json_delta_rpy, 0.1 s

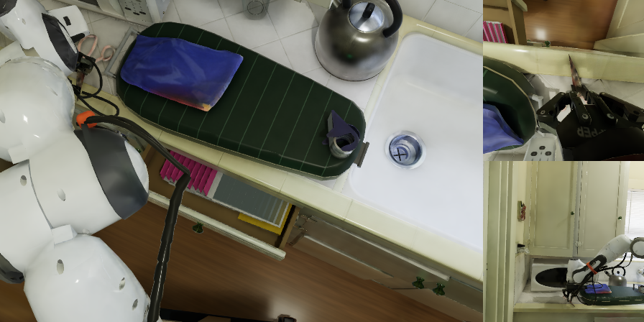R 639 369 21, 15 -2 -99, 21 98 1, 23. Camera 171 -82 997, 28 3 -96, 12 -99 0

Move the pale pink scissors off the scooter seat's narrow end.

{"arm": {"rotation": {"roll": 0.0, "pitch": -0.1, "yaw": 0.1}, "grip": 0.00}}
